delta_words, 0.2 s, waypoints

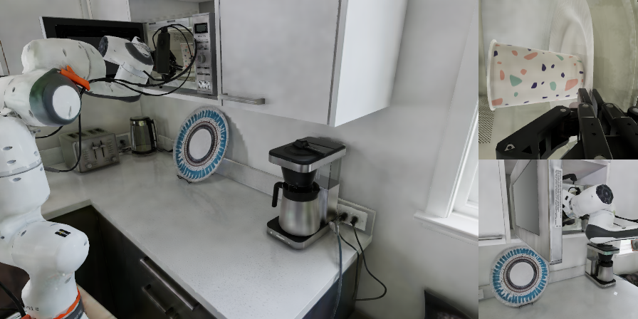R -251 77 1282, 55 24 80, -5 97 -25, 2. Camera 684, 0 36 93, 100 1 0

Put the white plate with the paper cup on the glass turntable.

R right 4 down 4 away 6 tipnear 1 tipleft 1 close 2
